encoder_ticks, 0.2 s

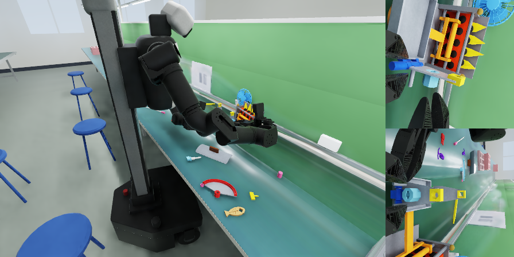R joints 150 -143 -143 -66 -29 -15 82, 423 -108 133, -12 95 -30, 99 13 0, 32. L joints 163 170 97 -85 33 -27 79, 380 -63 89, 96 4 -27, 12 -96 26, 20. Camera -78 -940 647, 23 83 -51, 96 -27 0
3753,417,426,1302,1723,1872,2978,32,3906,3979,3147,1083,2422,1737,2943,20

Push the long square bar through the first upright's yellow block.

3753,417,426,1302,1723,1872,2978,32,3907,3976,3146,1080,2423,1737,2942,28
